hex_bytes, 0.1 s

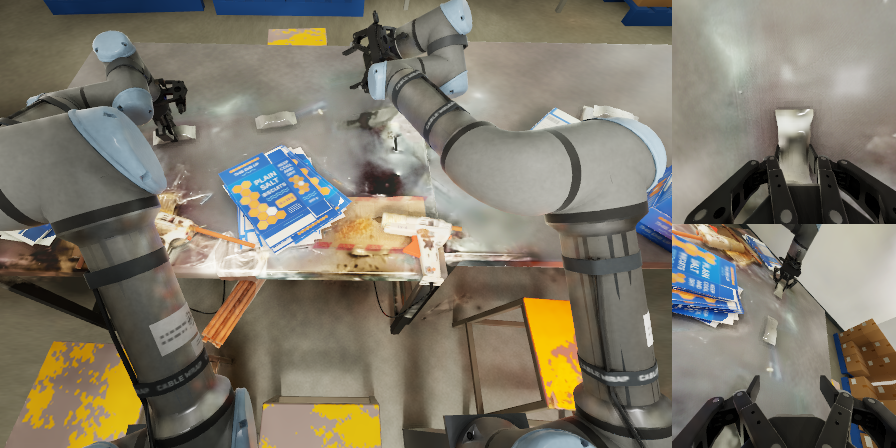R 38 564 823, -75 61 26, -23 -61 76, 88. L -483 719 744, -4 98 19, 22 19 -96, 43. Camera 744, 1 86 51, 100 -1 0

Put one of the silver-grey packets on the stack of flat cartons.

80080080080080080000082D8247777F6801800F7A
